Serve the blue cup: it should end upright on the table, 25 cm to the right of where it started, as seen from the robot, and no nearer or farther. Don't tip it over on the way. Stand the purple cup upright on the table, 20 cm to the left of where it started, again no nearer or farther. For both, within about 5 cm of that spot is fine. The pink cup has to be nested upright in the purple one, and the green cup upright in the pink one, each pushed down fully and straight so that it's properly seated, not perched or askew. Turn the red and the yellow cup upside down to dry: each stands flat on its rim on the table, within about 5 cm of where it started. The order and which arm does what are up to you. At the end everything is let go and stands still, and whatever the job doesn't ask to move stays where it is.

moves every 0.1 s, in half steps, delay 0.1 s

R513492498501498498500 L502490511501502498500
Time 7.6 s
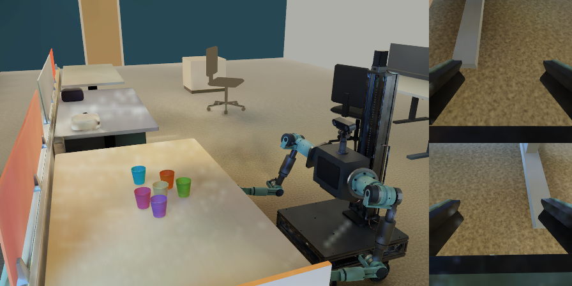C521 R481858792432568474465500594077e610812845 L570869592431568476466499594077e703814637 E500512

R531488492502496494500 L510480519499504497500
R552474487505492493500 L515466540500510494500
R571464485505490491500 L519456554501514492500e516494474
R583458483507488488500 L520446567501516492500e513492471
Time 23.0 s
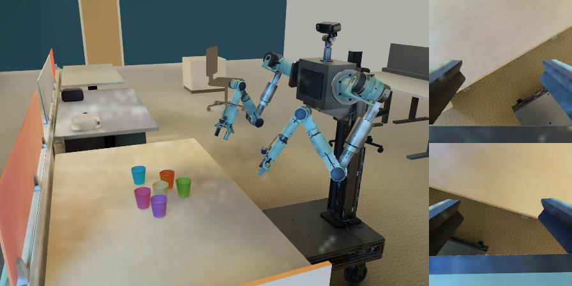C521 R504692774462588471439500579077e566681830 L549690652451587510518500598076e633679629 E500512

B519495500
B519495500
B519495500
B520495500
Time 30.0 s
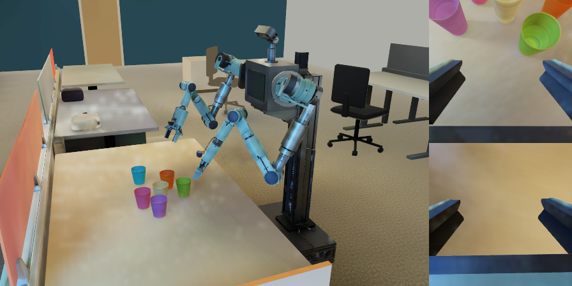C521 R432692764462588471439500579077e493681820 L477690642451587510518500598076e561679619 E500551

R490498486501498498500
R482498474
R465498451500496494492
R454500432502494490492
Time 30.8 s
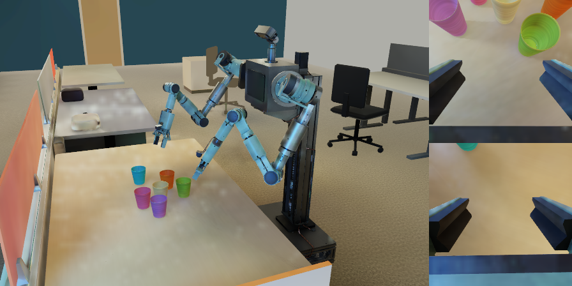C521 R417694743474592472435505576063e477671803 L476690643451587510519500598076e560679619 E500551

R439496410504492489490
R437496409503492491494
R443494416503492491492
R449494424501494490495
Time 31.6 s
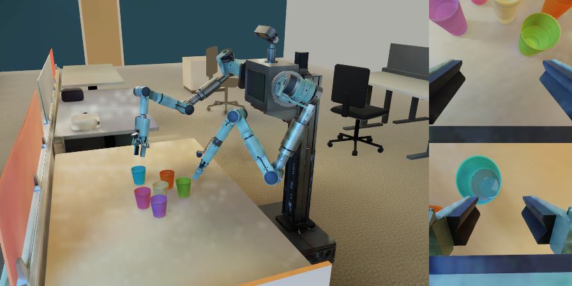C521 R397694713489596474429511570047e458647782 L476690643451587510518500598076e561679619 E500551

R500498500
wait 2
R496510494500498500493
R490522486500498500493
R486534480500500500486
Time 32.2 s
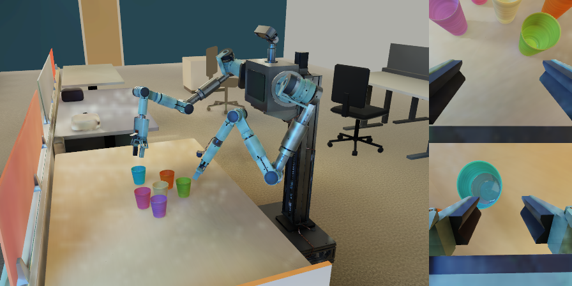C521 R396695712489596474428511569043e458646781 L476690642451587510518500598076e561679619 E500551

R485546477500500500491
R490546481500500500490
R495540485
R495534490500500500494
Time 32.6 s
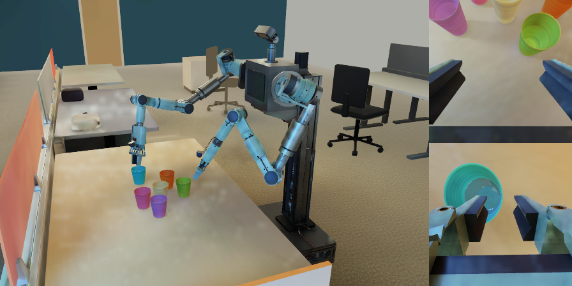C521 R394705708489596474428511569029e458645780 L476690642451587510518500598076e561679619 E500551

R496530492
R498516495
hold
hold
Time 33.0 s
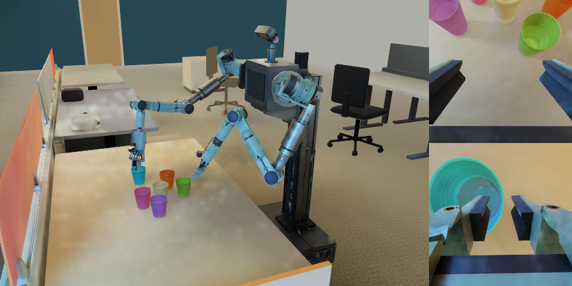C521 R394710707490596474429511569024e458645779 L476690642451587510518500598076e561679619 E500551

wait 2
R500498500500500500493
R500498500500500500493
R500500500500500500487
R500500500500500500489
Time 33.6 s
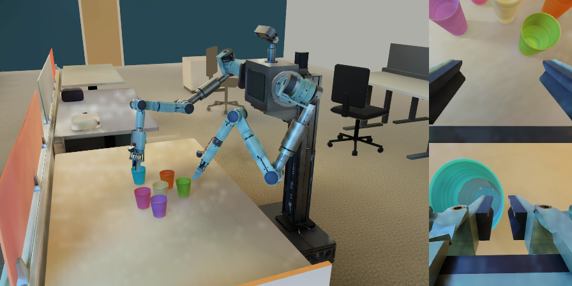C521 R394710706490596474429511569015e458645779 L476690642451587510518500598076e561679619 E500551

R500498500500500500491
R500498500500500500495
hold
hold
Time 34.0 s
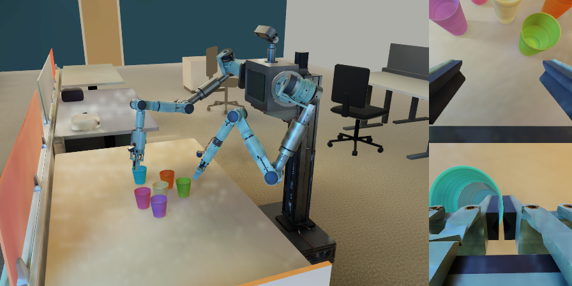C521 R393710706490596474429511569004e458645779 L476690642451587510518500598076e561679619 E500551

hold
R500482500500500500514
R500466500500500500496
R491462524499502502495
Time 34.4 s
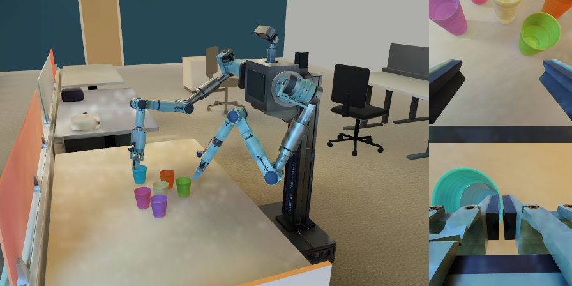C521 R393708706489596474428511569005e458645780 L476690642451587510518500598076e561679619 E500551

R484462550502504501495
R474478578502506501500
R467494597500508500500
R466502605500510500500
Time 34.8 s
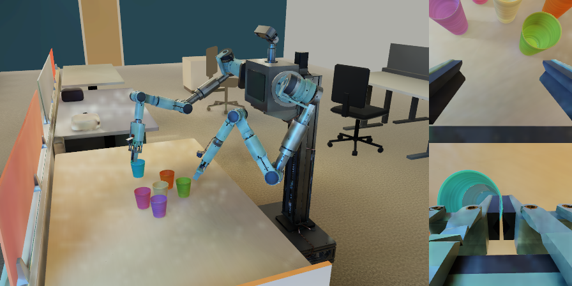C521 R389701717487596475430510571003e456647785 L477690642451587509518500598076e561679619 E500551

R464502604500508500498
R467502603500508500498
R466500605500508500498
R464500604500508500498
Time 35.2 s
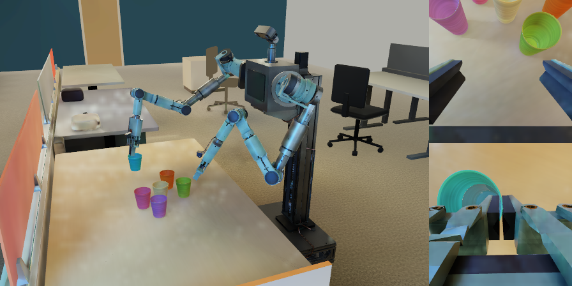C521 R381701740486596476435509575003e453652798 L477690642451587509518500598076e561679619 E500551

R464500604501508498498
R468504593500508500498
R472508581500506500498
R484526550
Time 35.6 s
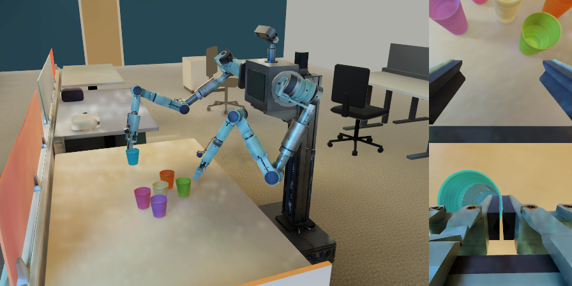C521 R374702761485596477439509578003e450654810 L477690642451587509518500598076e561679619 E500551

R492542521
R500534506
R502520501
R500508500
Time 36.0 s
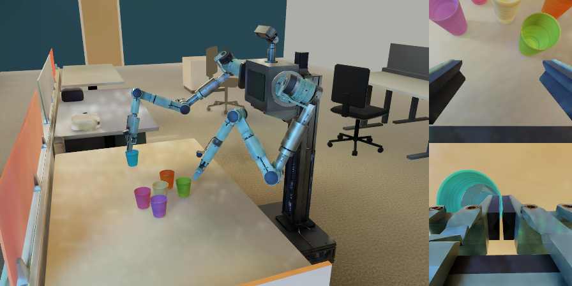C521 R372707766484596476440510579003e451655814 L476690643451587510518500598076e561679619 E500551

hold
hold
hold
R502502501500502500524
R502502501500502500524
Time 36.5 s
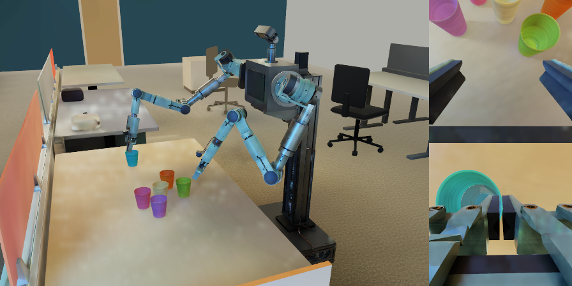C521 R372708766484595475440510579004e452655815 L476690643451587510519500598076e560679619 E500551

R502502501500500500519
R500498500500500500505
hold
hold
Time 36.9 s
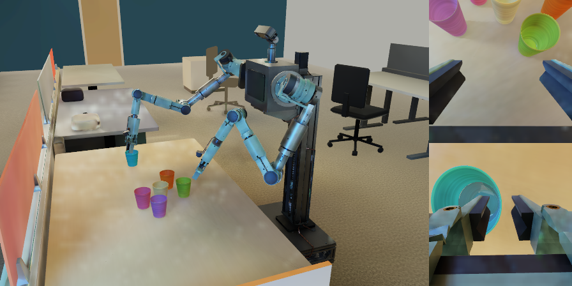C521 R372709766484596476440510580024e452656815 L476690643451587510519500598076e560679619 E500551

R500484500 L490498488501498498500
R500468500 L480500478501496496500
R499444502 L462502463503492492491
R497424501 L448502449504488489491
R494416521 L434500436505486485486
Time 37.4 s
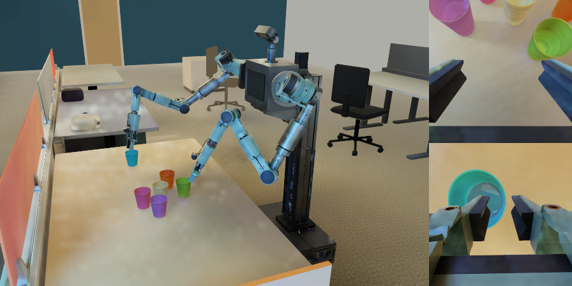C521 R373701766485596476440511579024e450653814 L470691636455589509514498599071e554676616 E500551

R491414542 L428502429505484485493
R491422550 L425500426505482485490
R490430552 L426502428505484485493
R493450538 L432500435505486487491
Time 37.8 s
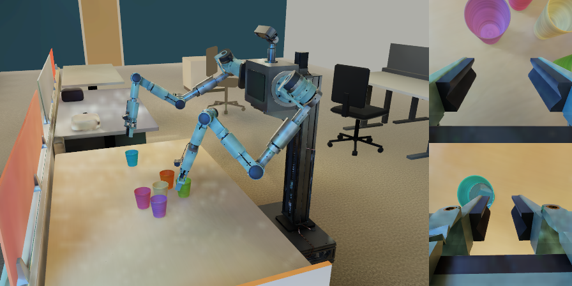C521 R371685775485596477440510579024e444647817 L456693621465594507501493600055e540668610 E500551

R494466523 L440498442505488487495
R498482512 L458498457503490491495
R501496503 L472496473502494494500
R499498502 L486498486
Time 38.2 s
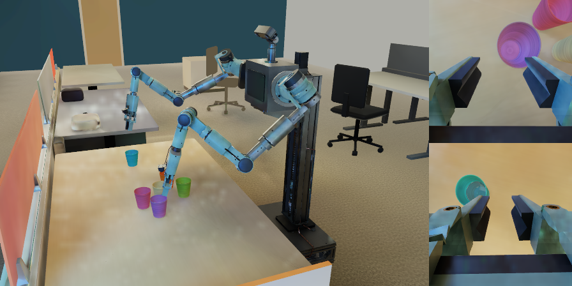C521 R371678779485596477440510580024e441644819 L445693610473596507491490599047e529659606 E500551

L497498497
hold
hold
L491516501500500500491
L483532500500500500491
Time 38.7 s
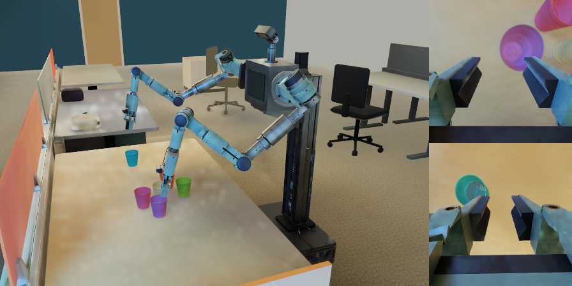C521 R370678780485596477440510580024e441644820 L443694609473596507491490599045e528657606 E500551

L478546501502500501485
L476556502502500501492
L482550504500498500490
L488538504
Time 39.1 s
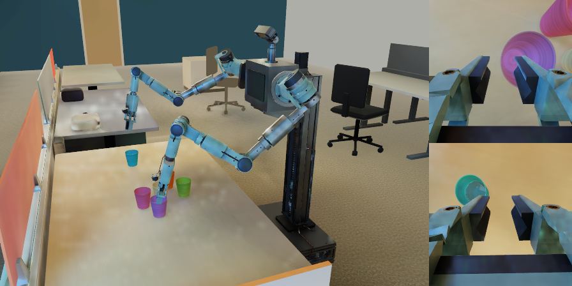C521 R370678780485596477440510580024e441644820 L439702609473596509491488599027e529658606 E500551

L495518502
L500504500
hold
hold
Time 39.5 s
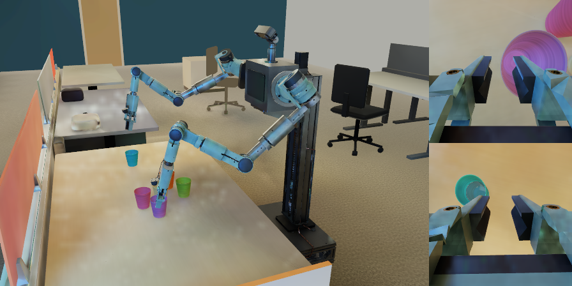C521 R370678780485596477440510580024e441644820 L437708609473596508490489599024e530659607 E500551

L500498500500502500495
L500498500500502500495
L500500500500500500492
L500500500500500500492
L500498500500500500492
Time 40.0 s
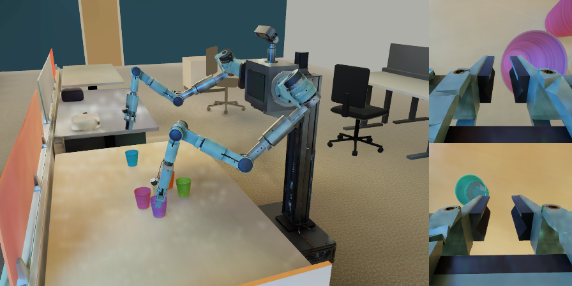C521 R370678780485596477440510580024e441644820 L437708609473596508490489599015e530659607 E500551

L500498500500500500495
L500500500500500500495
L500500500500500500495
hold
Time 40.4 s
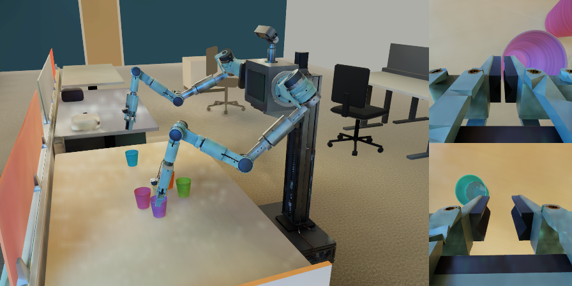C521 R370678780485596477440510580024e441644820 L437708609473596508490489599003e530659607 E500551

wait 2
L500482500500500500506
L500468500
L508462477
L517460453499498502500
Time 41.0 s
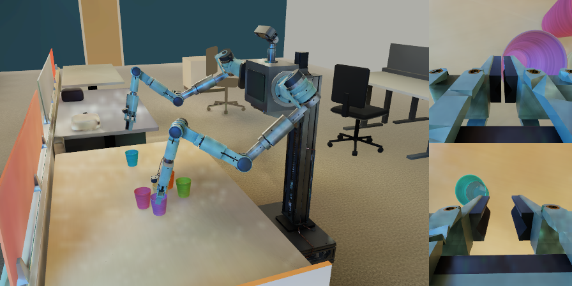C521 R370678780485596477440510580024e441644820 L438704609473596508491489599002e529658606 E500551

L527478425497494501500
L534494406500492500500
L538500399501492498500
L538500399500492500500
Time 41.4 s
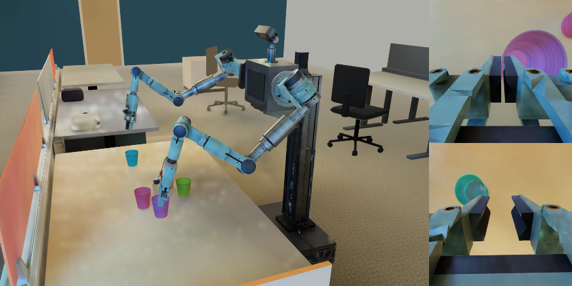C521 R371678780485596477440510580024e441644820 L443699593472596506487490599002e532657598 E500551

L538498401500492500500
L540500400500490500500
L534506412500492500500
L530510423500494500500
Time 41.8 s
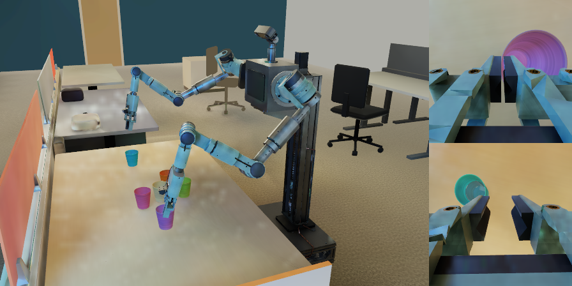C521 R371678780485596477440510580024e441644820 L451700571472596505481490598002e539657587 E500551

L519524454
L507540481
L501534496
L502520501
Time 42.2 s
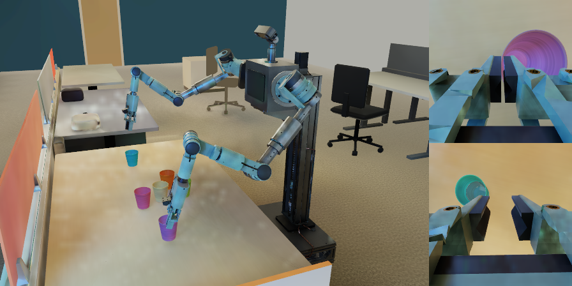C521 R370678779485596477440510580024e441644819 L455706562472596504478489597002e544657583 E500551

L502510501
hold
hold
hold
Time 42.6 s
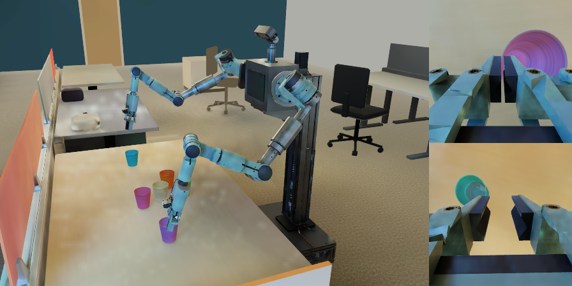C521 R370678779485596477440510580024e441644819 L455708562472596504478489597002e545658584 E500551

L500498500500500500524
L500498500500500500524
L500498500500500500517
hold
hold
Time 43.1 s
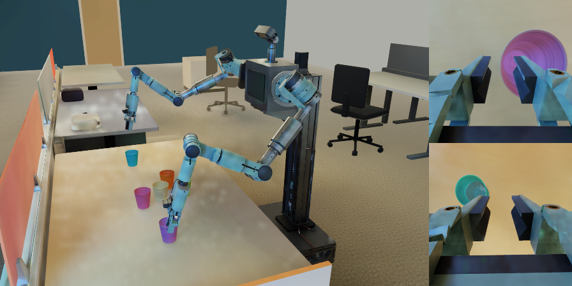C521 R370678779485596477440510580024e441644819 L455708562472596504478489597025e545658584 E500551

hold
L500482500
L500466500
L493446508
L488430515
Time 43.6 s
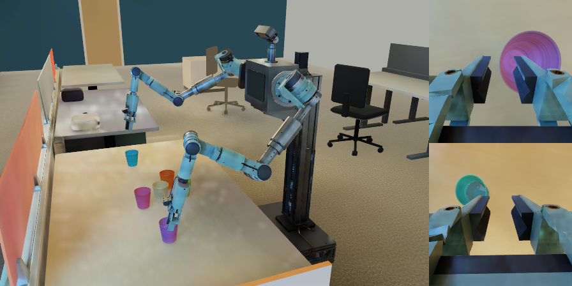C521 R370678779485596477440510580024e441644819 L456704563472596504478489597025e543657584 E500551

L472452547500506500500
L457480578500510500500
L451492595500510500507
L450496597500510500507
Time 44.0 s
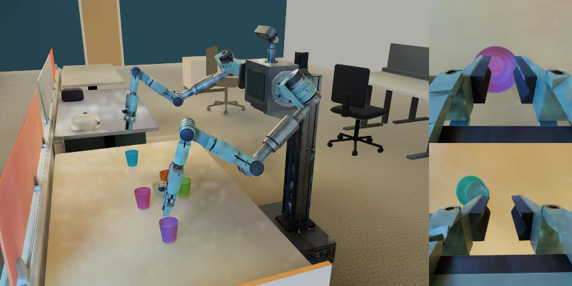C521 R370678779485596477440510579024e441644819 L449695574472596506482489598026e536654587 E500551

L449494599500510500509
L450494597500510500505
L448494596500512500506
L448494596500512500505
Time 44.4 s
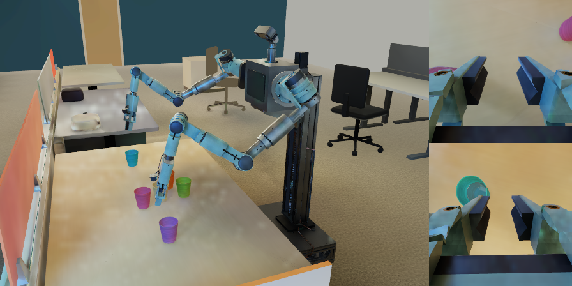C521 R370678779485596477440510579024e441644819 L439694595473596507490490599034e527652598 E500551

L448492596500510500507
L449492599502510501505
L454496590502510501506
L455494582500508500500
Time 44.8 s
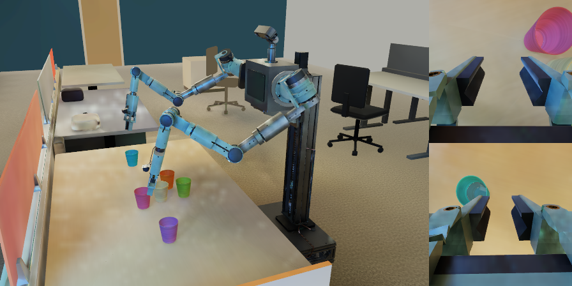C521 R370678779485596477440510579024e441644819 L428694615474596510498489599041e518648608 E500551

L467492560500506500500
L478494543
L489496519
L497496501
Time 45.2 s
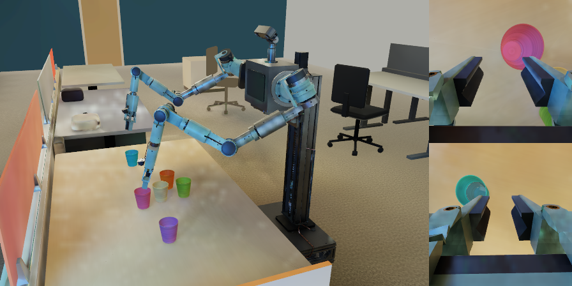C521 R370678779485596477440510580024e441644819 L422693627474596511502489599043e513644615 E500551

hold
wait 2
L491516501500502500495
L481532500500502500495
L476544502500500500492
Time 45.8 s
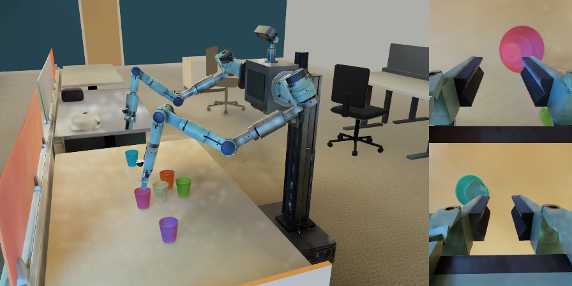C521 R370678779485596477440510580024e441644819 L420695627474596511502489599040e513644616 E500551

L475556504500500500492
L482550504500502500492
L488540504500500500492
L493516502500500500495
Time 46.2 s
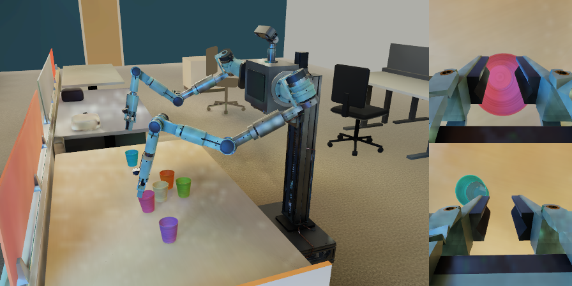C521 R370678779485596477440510580024e441644819 L415705627473596511503490599028e512644618 E500551

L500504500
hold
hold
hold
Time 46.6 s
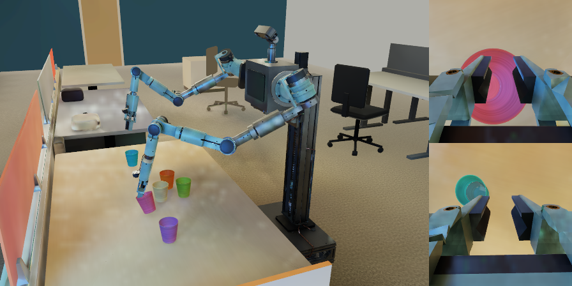C521 R370678779485596477440510580024e441644819 L415708628475596511503490599024e512644618 E500551

L501494503
L502488501
L500486500
L498484499
L500480500
L500476500
